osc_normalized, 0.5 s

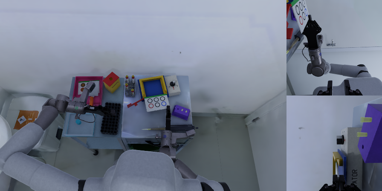R 422 -132 86, 100 -6 -5, -5 -1 -100, 3. L 349 153 195, -13 -99 0, 0 0 100, 22. Camera 30 -1 1134, 40 1 -92, 2 -100 0

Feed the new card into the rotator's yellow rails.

[0.058, 0.016, -0.019, 0.000, 0.002, 0.000, 1.00, 0.000, 0.000, 0.000, 0.000, 0.000, 0.000, 0.37]
